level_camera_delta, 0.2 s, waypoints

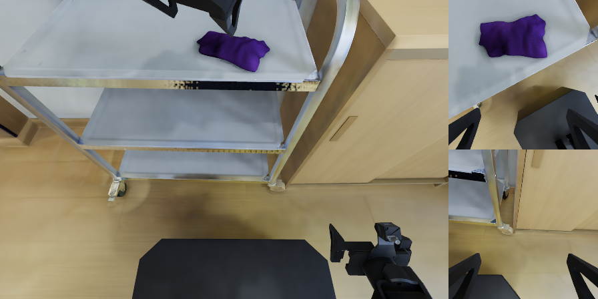R 307 501 79, 8 55 83, 99 -14 -1, 99. L -34 148 307, 22 90 37, 86 0 -50, 99. Base. Camera 289, 0 86 51, 100 0 0

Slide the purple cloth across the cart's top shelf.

R500500500500500500499 L500500500500500500500 B510498500
